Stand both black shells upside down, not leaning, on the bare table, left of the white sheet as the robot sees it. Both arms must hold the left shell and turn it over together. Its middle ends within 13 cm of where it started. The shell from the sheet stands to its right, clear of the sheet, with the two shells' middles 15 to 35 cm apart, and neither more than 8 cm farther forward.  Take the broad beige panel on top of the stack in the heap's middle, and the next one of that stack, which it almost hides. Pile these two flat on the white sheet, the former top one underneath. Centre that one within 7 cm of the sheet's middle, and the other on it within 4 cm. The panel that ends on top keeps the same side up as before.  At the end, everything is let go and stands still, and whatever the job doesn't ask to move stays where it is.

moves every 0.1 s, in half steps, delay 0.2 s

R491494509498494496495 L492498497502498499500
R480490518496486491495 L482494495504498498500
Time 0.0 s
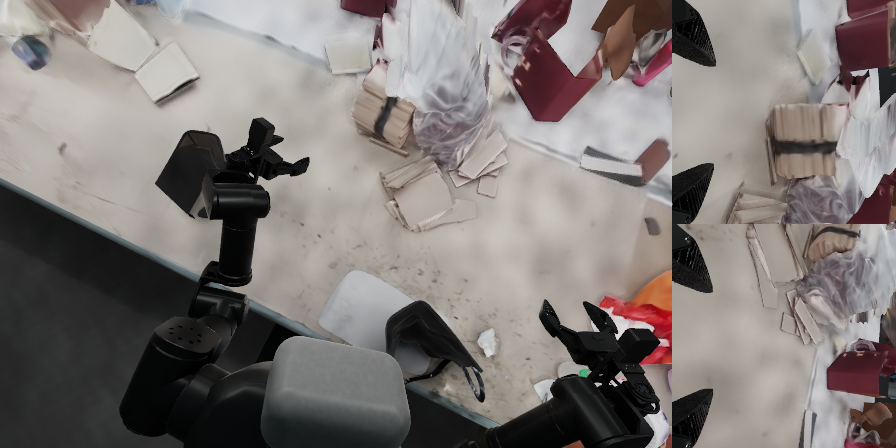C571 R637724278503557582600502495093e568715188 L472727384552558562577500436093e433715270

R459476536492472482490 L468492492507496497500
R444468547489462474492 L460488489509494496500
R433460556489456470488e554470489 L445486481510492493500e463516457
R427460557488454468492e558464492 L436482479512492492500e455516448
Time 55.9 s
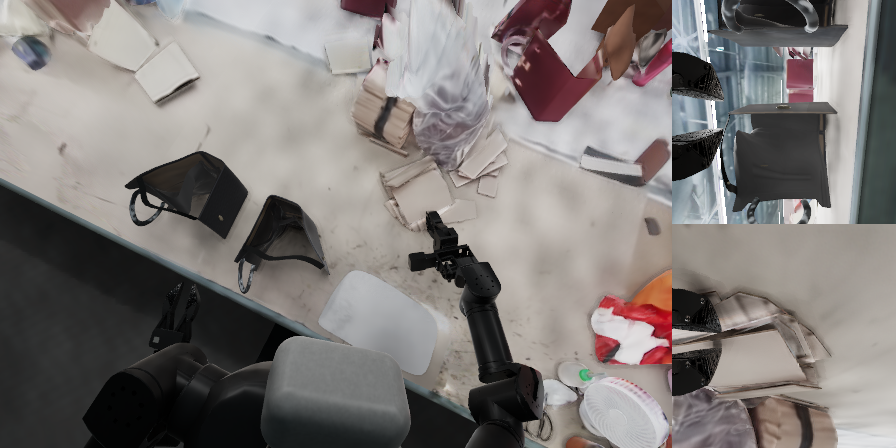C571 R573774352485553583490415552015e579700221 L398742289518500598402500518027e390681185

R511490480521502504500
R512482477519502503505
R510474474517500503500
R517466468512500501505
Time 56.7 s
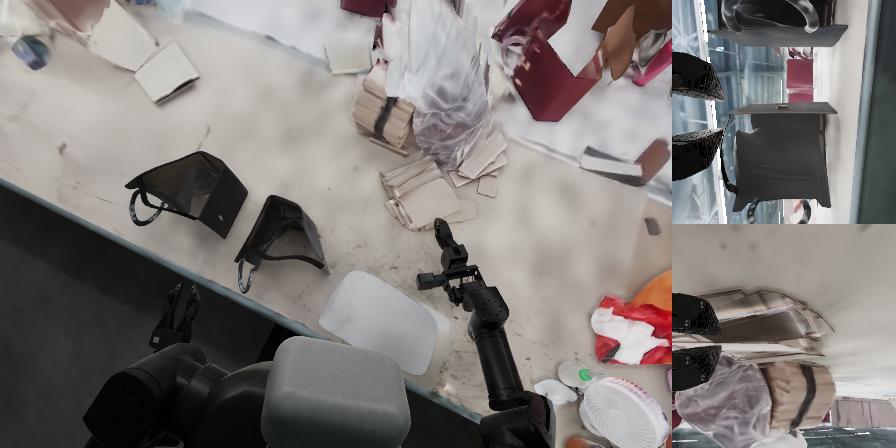C571 R578766342484535592493406534009e584702208 L398742289518500598402500518027e390681185

hold
hold
hold
R500490480501496502490
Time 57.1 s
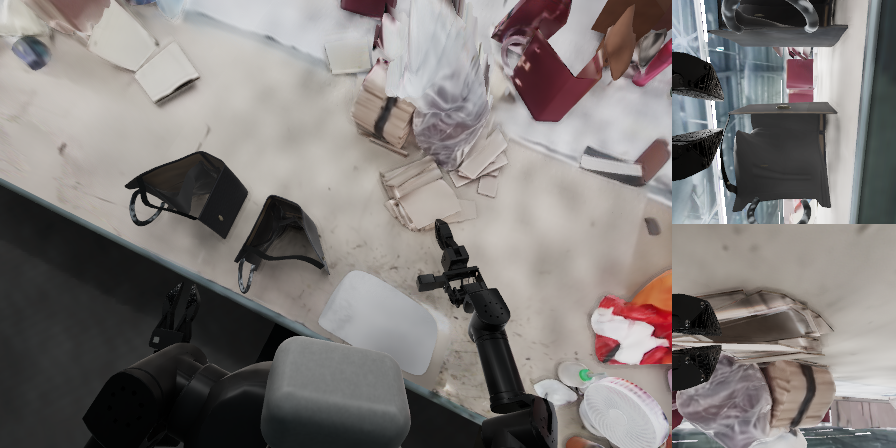C571 R577766342484535592493406534009e585701206 L398742289518500598402500518027e390681185

R499484459500492500492
R496484438500484500493
R484484430500478500493
R486484430500476500493
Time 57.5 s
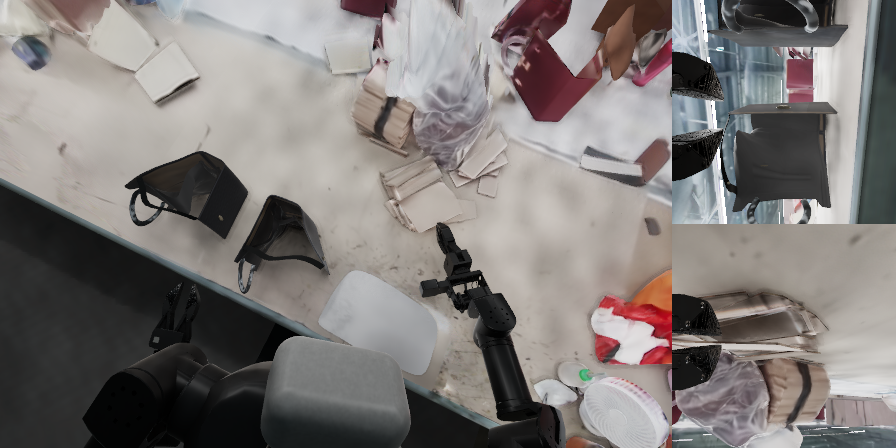C571 R576764335478534591492406533008e588699201 L398742289518500598402500518027e390681185

R489492457500484500493
R487494457500484500493
R474492442500476500493
R484492439501476497493
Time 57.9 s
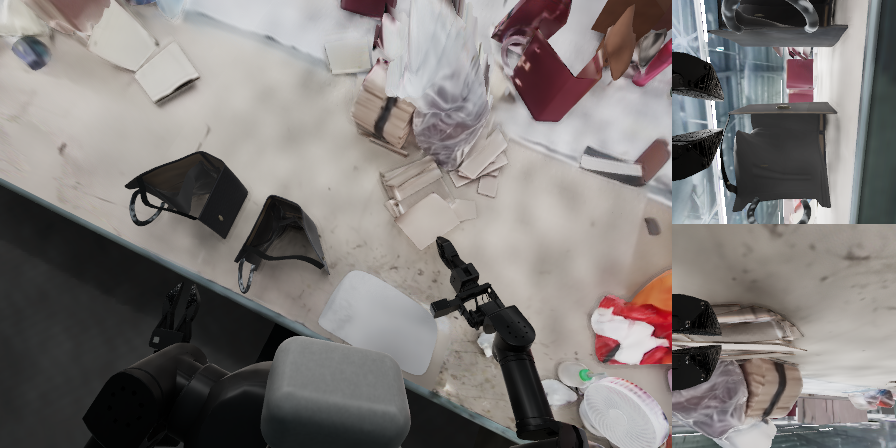C571 R573761324465534587488406532008e594695195 L398742289518500598402500518027e390681185

R482492440501474497493
R476492436500470500493
R486496445500476500493
R487496447499478498493
